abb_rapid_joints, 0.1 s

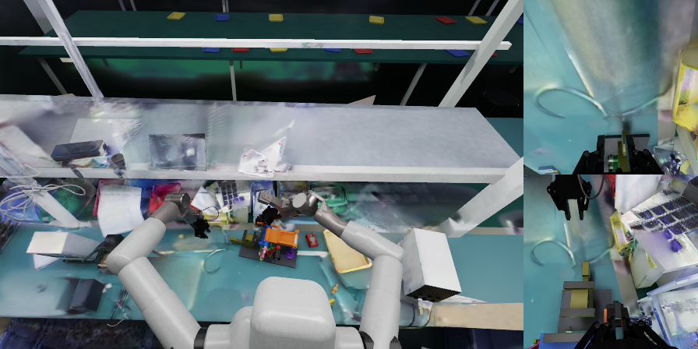R joints 81 27 -88 -78 56 34 35, 505 66 195, 14 69 -71, 98 -19 1, 7. L joints -105 46 135 -65 138 11 67, 465 319 107, -6 -32 -94, 98 -20 0, 24. Camera -52 57 1192, 63 0 -77, 2 -100 1
T_ROB_R: MoveAbsJ [80.9,27.4,-88.0,-78.5,55.7,33.7,35.2], vmax, fine, tool0;
T_ROB_R: g_MoveTo 7.0;
T_ROB_L: MoveAbsJ [-104.8,45.7,135.0,-64.5,137.6,11.4,67.0], vmax, fine, tool0;
T_ROB_L: g_MoveTo 24.0;

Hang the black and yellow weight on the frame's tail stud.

T_ROB_R: MoveAbsJ [81.0,27.4,-88.1,-78.4,55.5,33.4,35.8], vmax, fine, tool0;
T_ROB_R: g_MoveTo 22.0;
T_ROB_L: MoveAbsJ [-104.8,47.9,133.9,-65.9,135.4,13.6,66.7], vmax, fine, tool0;
T_ROB_L: g_MoveTo 24.2;
